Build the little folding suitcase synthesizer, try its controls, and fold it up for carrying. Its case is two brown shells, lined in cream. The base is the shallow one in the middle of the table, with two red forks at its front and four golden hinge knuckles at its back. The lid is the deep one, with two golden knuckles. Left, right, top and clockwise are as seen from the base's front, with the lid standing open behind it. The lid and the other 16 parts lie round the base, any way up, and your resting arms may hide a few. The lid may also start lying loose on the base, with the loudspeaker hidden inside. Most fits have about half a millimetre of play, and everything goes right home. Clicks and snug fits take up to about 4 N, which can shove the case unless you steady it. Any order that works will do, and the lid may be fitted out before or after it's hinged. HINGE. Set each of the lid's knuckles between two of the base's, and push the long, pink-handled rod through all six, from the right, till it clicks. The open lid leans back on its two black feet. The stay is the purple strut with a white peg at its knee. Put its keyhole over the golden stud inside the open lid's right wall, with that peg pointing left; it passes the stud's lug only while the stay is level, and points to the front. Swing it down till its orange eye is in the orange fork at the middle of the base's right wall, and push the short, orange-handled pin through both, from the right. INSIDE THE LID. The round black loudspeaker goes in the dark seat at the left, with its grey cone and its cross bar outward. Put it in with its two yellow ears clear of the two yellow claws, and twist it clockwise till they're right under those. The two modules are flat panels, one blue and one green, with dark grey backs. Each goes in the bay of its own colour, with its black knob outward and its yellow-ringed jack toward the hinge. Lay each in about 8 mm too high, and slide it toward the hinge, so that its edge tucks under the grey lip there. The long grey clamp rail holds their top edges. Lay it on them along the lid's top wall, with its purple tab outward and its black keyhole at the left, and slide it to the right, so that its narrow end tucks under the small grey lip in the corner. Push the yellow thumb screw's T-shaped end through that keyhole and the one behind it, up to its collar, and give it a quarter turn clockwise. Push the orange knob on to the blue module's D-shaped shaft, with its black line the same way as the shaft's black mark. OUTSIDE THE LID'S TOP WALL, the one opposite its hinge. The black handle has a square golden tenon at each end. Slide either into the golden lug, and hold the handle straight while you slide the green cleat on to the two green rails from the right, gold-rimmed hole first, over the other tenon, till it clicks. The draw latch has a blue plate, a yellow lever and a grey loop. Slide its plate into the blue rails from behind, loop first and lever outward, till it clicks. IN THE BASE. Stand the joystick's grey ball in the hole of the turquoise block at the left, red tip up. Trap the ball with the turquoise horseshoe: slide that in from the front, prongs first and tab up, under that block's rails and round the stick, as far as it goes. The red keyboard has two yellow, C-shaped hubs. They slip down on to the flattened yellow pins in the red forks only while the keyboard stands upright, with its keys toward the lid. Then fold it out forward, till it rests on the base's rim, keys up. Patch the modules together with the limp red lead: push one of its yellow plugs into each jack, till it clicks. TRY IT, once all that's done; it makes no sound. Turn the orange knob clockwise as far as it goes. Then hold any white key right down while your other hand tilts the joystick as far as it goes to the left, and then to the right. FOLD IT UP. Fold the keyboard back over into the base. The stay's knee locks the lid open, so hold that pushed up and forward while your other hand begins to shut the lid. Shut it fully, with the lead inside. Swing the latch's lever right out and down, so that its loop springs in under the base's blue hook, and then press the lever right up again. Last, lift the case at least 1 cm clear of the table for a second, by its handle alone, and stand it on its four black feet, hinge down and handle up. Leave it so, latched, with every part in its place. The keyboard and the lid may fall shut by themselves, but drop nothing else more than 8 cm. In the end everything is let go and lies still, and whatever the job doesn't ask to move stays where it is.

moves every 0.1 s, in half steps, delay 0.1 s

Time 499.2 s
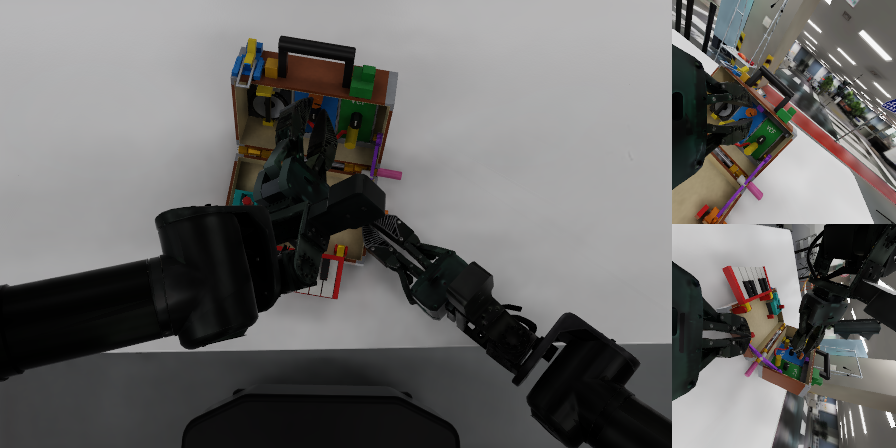C580 R513704288433531567571499571000e605635193 L495683322516541590566563460023e415622235

R508524489 L498500498494484466500
R508524489 L496504497494486468500
R508524489 L496502499494484468500
R508524489 L496506499492484468500
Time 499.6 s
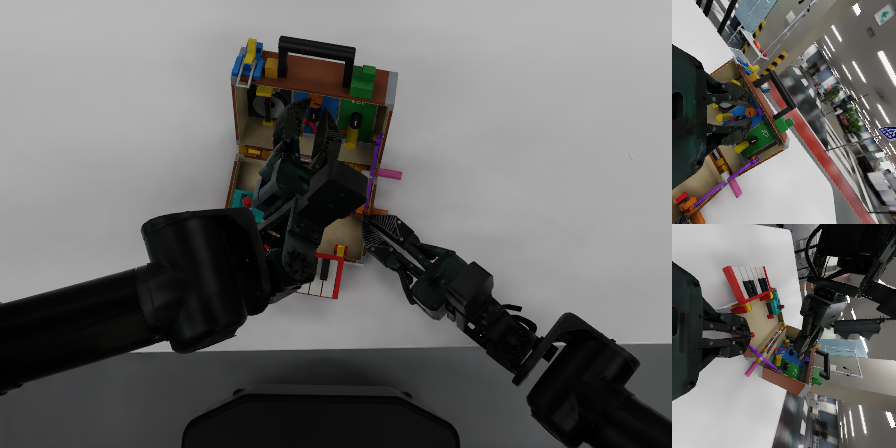C580 R513704288433531567571499571000e605635193 L495683322516541590585541466023e412627231

R508524489 L496504499494484468500
R508524489 L494504499494484468500e496532469
R508524489 L496504499494484468500e498534469
R508524489 L496504499494484466500
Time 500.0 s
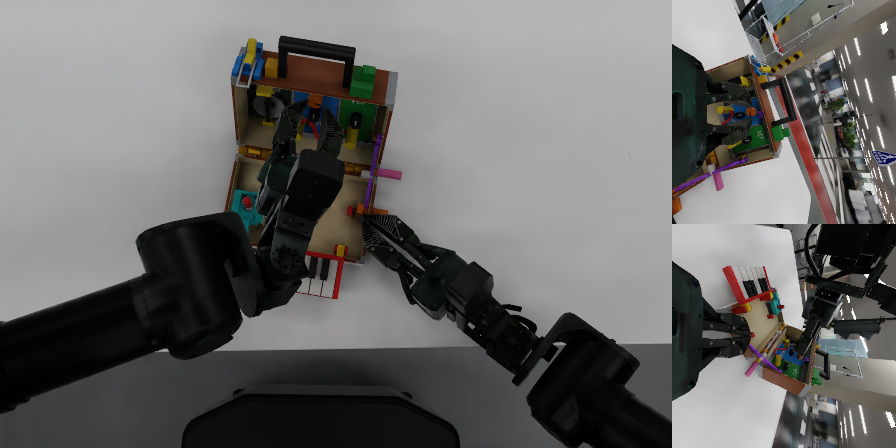C580 R513704288433531567571499571000e605635193 L495683322516541590594522474023e412632227

R508524489 L496504499494484466500
R508524489 L498506498492486468500
R508524489 L500504498494486468500
R508524489 L500502500494484466500
